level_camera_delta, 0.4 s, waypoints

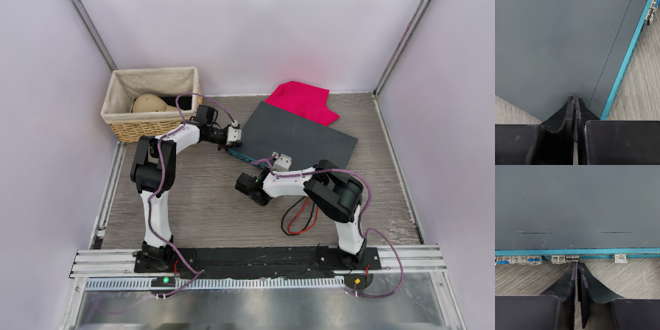R 101 917 467, 47 46 76, 86 -4 -51, 0. L -53 890 606, 87 50 7, -10 31 -95, 0. Camera 951, -2 87 50, 100 3 0

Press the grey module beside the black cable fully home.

R505496512505503501501 L499504497498500501500
